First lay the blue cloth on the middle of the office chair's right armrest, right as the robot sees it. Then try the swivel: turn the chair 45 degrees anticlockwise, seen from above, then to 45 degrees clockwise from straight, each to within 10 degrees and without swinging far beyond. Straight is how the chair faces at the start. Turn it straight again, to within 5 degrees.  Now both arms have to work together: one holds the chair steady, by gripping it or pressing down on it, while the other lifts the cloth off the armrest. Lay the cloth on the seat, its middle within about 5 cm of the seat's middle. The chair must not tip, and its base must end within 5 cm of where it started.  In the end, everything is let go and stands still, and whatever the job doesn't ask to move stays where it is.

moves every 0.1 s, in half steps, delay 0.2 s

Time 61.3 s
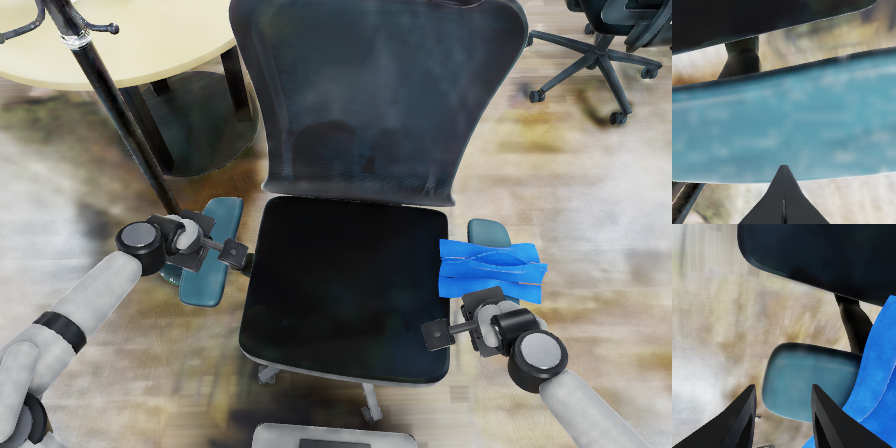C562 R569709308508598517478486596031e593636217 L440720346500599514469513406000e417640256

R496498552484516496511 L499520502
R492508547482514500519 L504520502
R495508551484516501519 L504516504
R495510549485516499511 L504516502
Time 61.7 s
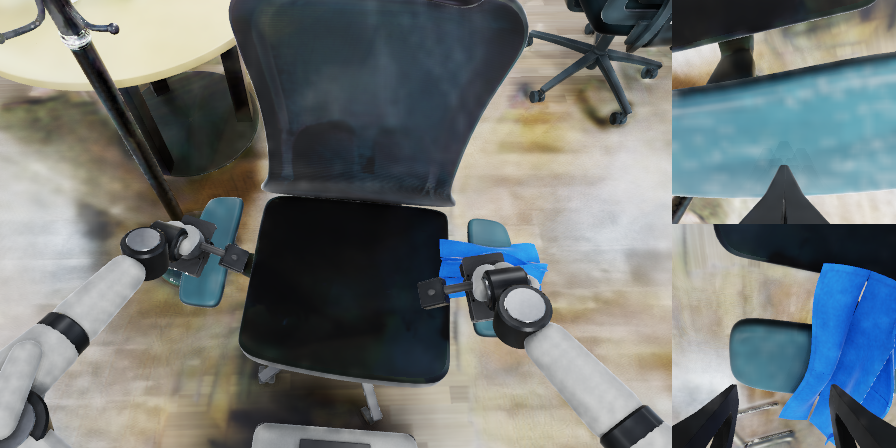C562 R569702320514598512489489599055e590632230 L439724346499599514469513406000e417641257

R493514523485508499500 L503510504
R492516516486506502515 L503508504
R496512521487508500515 L503508504
R497510523488510501509 L503510504
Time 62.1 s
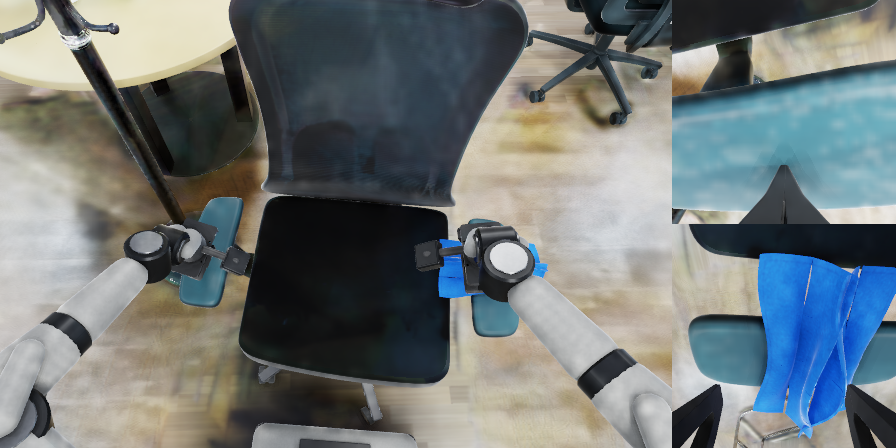C562 R569700331516598507498493600072e587631243 L439726345499599514469513406000e417642258

R495512515488506501500 L503512504
R498512508488506501500 L504514502
R497514501488504501500 L502514501
R498514499491502500507 L503516499
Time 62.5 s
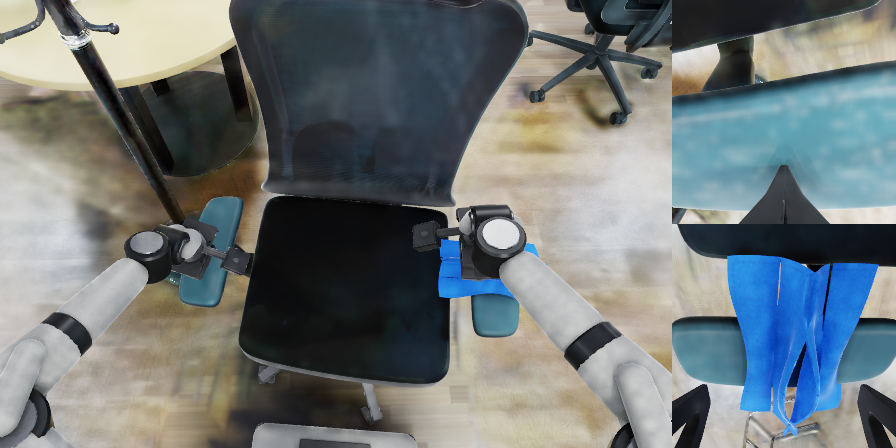C562 R569699337516599504503495600083e585631250 L439726346499599515469513406000e417642258

R500512500491504500507 L503518499
R501510498491504500500 L504520497
R499512497491502500500 L504520497
R499514497491502500500 L504522496
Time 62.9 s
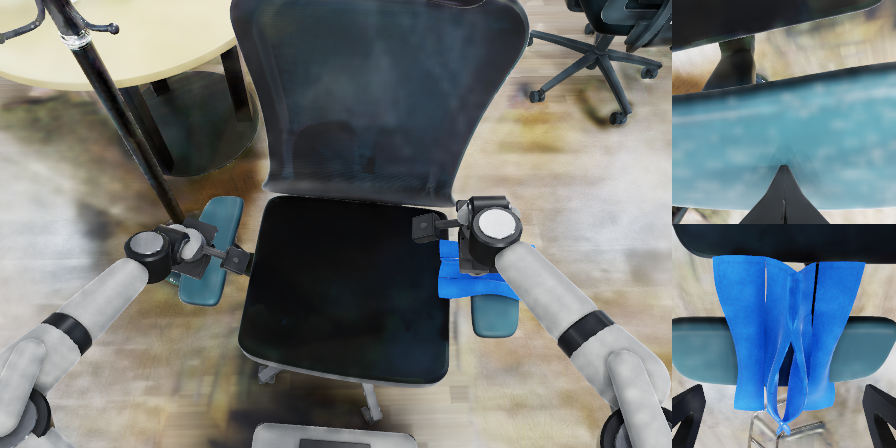C562 R569699340517599503506496600089e583632253 L439726346499599515470514406000e417642258

R501512498491504500500 L504524496
R500512496491504500500 L505524494
R499512493491502500500e487496507 L505524494
R499514488490500502500e489496504 L504524491
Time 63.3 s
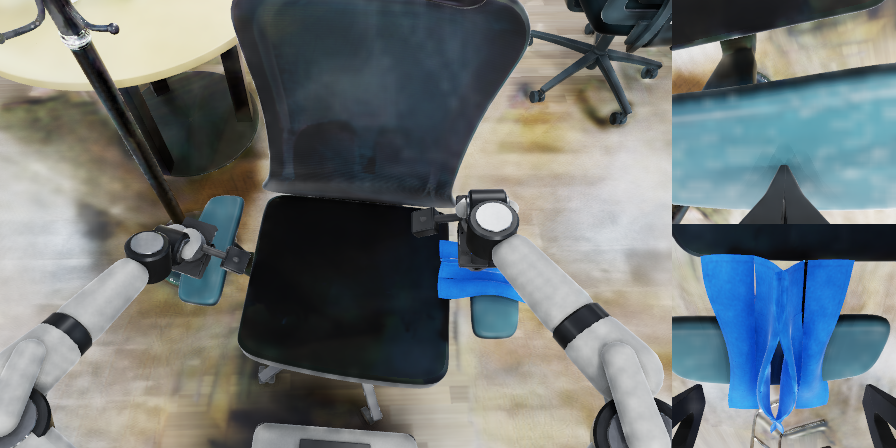C562 R569699342518598502507496600089e582632255 L439726346499599516470515406000e417642258

R498514486492500503500 L504524491
R497512487493498501500 L505524494
R497514487493498501500 L504524491
R498512490495500502500 L504524491
